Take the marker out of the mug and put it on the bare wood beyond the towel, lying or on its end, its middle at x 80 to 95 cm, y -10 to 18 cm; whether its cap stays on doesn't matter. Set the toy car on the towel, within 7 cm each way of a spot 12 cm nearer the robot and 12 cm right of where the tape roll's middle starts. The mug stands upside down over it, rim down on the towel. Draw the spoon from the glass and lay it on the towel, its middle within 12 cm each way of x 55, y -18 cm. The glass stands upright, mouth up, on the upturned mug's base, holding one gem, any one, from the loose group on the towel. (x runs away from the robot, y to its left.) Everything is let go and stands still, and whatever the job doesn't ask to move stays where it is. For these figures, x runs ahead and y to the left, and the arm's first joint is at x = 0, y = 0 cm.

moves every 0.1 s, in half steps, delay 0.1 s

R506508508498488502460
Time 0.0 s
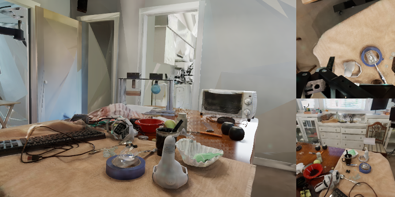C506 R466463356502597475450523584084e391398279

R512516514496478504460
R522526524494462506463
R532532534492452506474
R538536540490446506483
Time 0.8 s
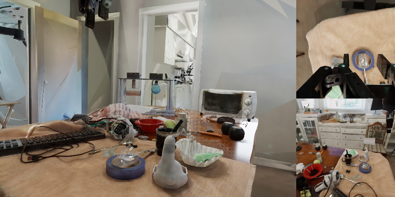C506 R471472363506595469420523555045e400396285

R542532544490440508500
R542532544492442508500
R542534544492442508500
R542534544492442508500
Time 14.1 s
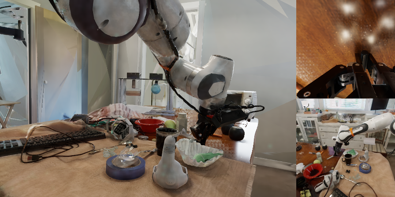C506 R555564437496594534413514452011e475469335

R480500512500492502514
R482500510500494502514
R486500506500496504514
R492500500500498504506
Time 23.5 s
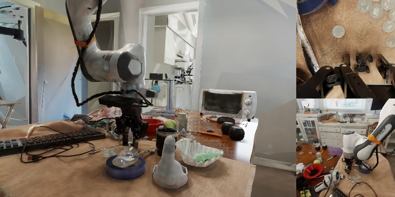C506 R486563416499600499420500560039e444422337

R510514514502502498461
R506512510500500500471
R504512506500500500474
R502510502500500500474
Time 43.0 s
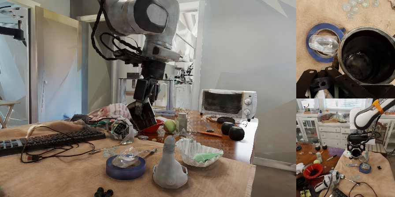C506 R494531395487599494533510594073e434406320

R440484444480502444490
R442484446482502444490
R444484448484500444490
R446482452488500444490
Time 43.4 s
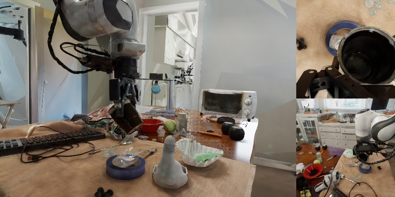C506 R482532386513597482535513593073e424401313

R446482456490500444490
R446480460492500442490
R446478462492500442490
R448476460492500440490
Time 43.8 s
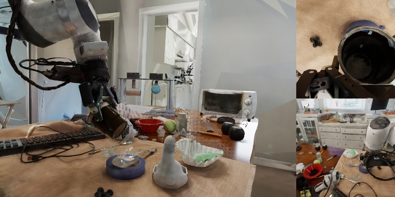C506 R471533378537590476536510593073e418398307

R450472460492500440490
R456486464492500442490
R460500470494500444490
R474504484496500454490
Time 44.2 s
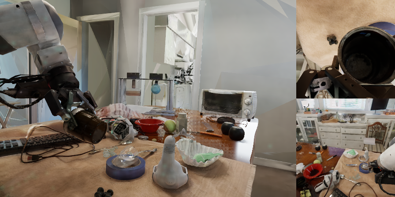C506 R460535368558576471537507593073e413398307

R488528500500500466490
R498548514500500476490
R506560520502500482490
R512552528502500486490
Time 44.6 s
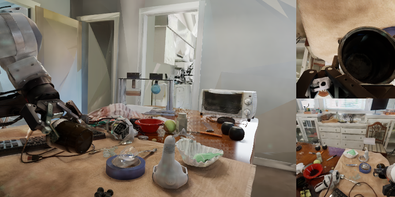C506 R455542363566569470538504592073e413399312

R512550536502500488490
R514544544504498490490
R514540552506498492490
R514536552506498492490
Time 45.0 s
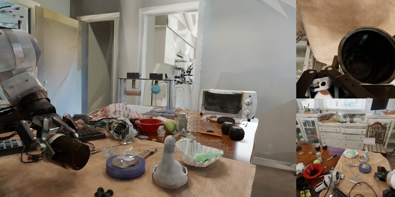C506 R454550361567567469539505592073e414402320

R516530552506498492490
R518522552506498492490
R518520552506498492490
R518518550506498494490
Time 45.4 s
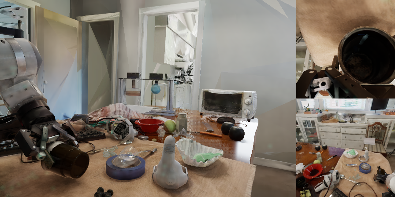C506 R454554361567567468539505592073e415404325

R520518550506498494490
R520518550506498494490e494522542
R522514548506498492490e492520538
R520514548506496494490
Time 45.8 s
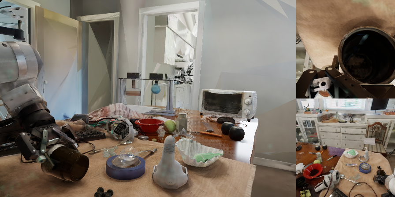C506 R454555361567567469539504592073e415405327

R518514546506498494490
R518514546506498496490
R518514546506498496490
R520514546504498496514
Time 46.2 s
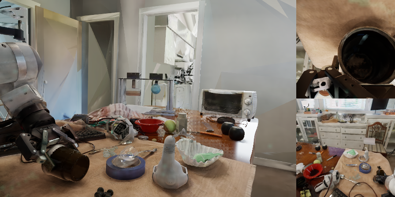C506 R454555362568567469539503592073e415406328

R518514542504498496511
R516514538504498496511
R514512534504498496506
R510506528
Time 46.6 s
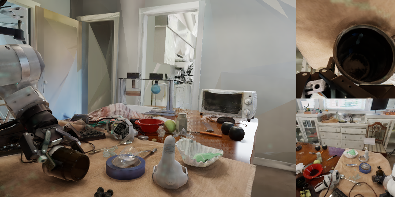C506 R455557364568566470538502592084e415407330

R506502520
R502498512
R502494504
R500494500
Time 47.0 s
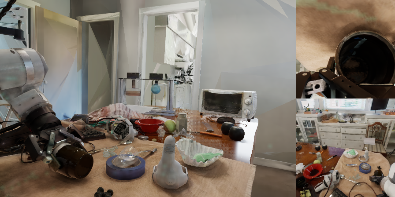C506 R456558367569566471538501592084e415408332

R500494498
R500494496
R500494496
R500494496
R500494496
R500494496
R500494496
R500494496
R500494496
R500494496
R500494496
R500496496
R500498496
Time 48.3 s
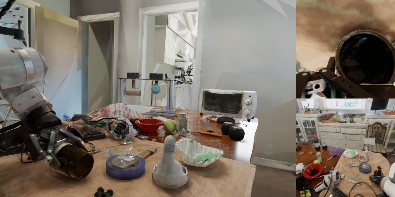C506 R456557367569566471538500592084e415408332

hold
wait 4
R500500500502500510500
R498502500508500520500
R498502500514500534500
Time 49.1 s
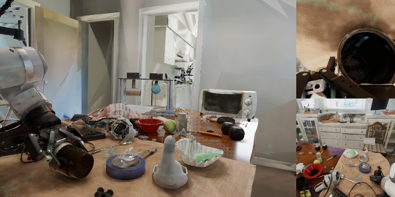C506 R456557367569567472538500593084e416407330

R500504498520502546500
R502500496522502554500
R500498494524502556500
R496496494526504556500
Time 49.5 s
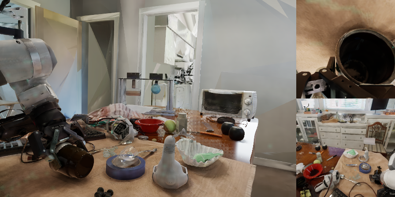C506 R456558367552583478538501593084e419404322

R492496496526504556500
R490496498526504556500
R492496500526504554500
R496496502528504552500
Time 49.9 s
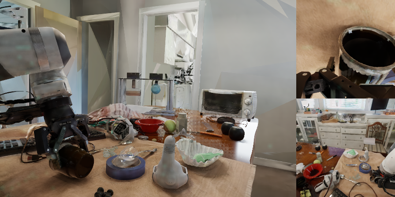C506 R455558367527595487539501592084e422401314

R500496502528502552500
R502496502528502550500
R504496504530502550500
R502496506532502550500
